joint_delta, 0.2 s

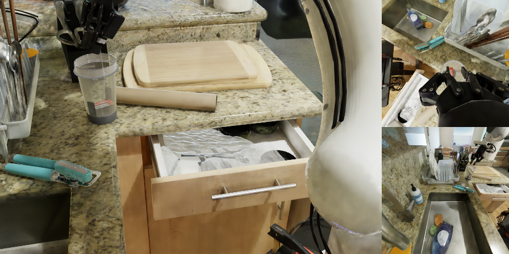R joints -13 34 -4 -75 33 101 68, 703 -74 196, 5 50 -86, 100 -10 0, 42. Camera -72 426 555, 57 -62 -54, -73 -68 0

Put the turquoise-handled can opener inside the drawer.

R556411486383469576612503
